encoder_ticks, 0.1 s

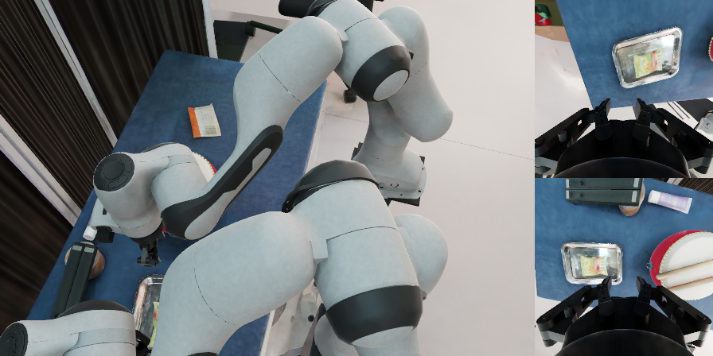R joints 51 23 -6 -100 3 124 -16, 462 213 199, 0 0 -100, 24 -97 0, 50. L joints 31 1 -4 -129 2 111 -17, 388 460 200, -29 -11 -95, -1 -99 12, 51. Camera 126 499 1139, 13 -48 -86, -96 -27 0
2624,2312,1977,905,2083,3453,1869,50,2401,2058,2008,585,2071,3316,1856,51

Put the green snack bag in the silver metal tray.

2624,2316,1978,912,2080,3449,1872,50,2406,2062,2003,590,2067,3314,1856,50
